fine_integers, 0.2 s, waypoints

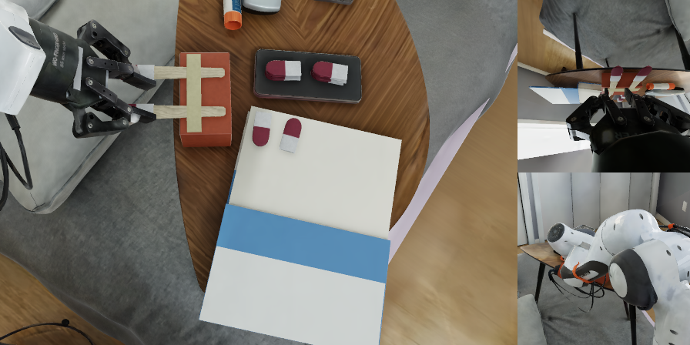R 533 -326 70, 10 -62 -78, 99 15 1, 41. Camera 299 -480 629, 27 0 -96, 10 -99 3
53274,-32597,7000,16720,19381,-5830,4133

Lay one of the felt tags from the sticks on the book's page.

53265,-33001,6759,16737,19327,-5883,4198
